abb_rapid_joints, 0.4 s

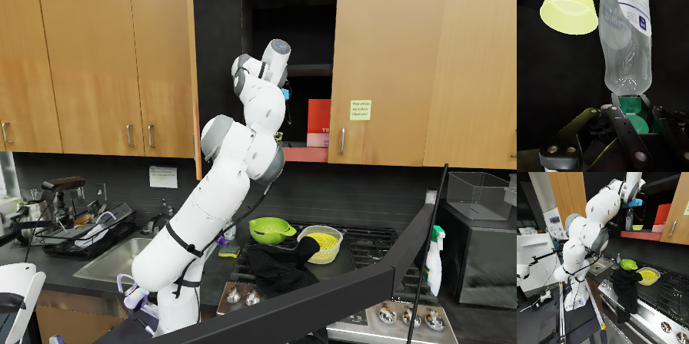R joints 99 -37 -64 -83 -14 130 -23, 647 116 914, 65 61 -45, -68 73 1, 30. Camera -487 -521 861, 85 48 -22, 49 -87 0
MoveAbsJ [98.6,-36.8,-64.4,-83.1,-14.0,130.2,-22.9], vmax, fine, tool0;
g_MoveTo 29.8;

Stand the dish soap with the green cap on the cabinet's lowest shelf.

MoveAbsJ [98.4,-35.1,-66.7,-81.8,-14.2,128.9,-21.5], vmax, fine, tool0;
g_MoveTo 0.1;
